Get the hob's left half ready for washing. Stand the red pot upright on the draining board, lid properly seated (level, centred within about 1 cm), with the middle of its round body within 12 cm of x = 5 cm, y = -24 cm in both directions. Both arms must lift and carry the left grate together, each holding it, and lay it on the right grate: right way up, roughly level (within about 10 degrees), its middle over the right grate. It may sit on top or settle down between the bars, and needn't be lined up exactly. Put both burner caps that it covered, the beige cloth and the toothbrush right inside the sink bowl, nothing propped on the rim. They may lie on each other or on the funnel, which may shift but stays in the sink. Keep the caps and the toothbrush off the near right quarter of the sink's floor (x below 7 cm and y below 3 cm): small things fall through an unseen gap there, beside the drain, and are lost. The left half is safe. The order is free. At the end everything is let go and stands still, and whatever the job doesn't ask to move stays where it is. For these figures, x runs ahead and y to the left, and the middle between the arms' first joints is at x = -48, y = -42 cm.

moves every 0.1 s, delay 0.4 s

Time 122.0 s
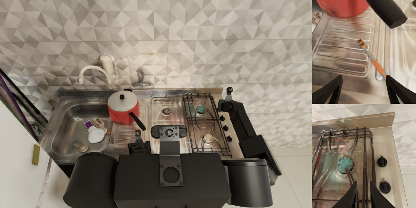C546 R598707448490566574599514501019e618681337 L477723389487566574598500517062e448714290

L511517507496492501500
L516519507495492500500e514499524
L514512508497494499500e503499528
L506509510
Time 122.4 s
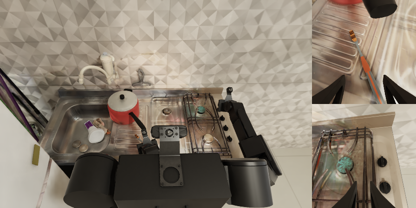C546 R598707448490566574599514501019e618681337 L484728391478571567594498534057e461715297

L499513504
L497513501e486500513
L498512501e483500516
L497508506500502503500
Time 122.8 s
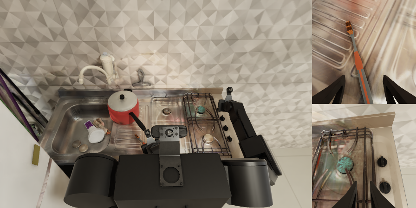C546 R598707448490566574599514501019e618681337 L489733392472574561590497544057e465714303

L498507506
L499508503
L498506503e492499513
L498504502e492499513
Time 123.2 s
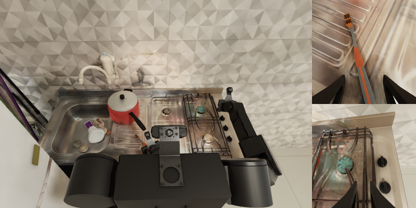C546 R598707448490566574599514501019e618681337 L488737392472575560590498544057e461714305

L498502505500501503500
L499502504
L500502504
L500502504
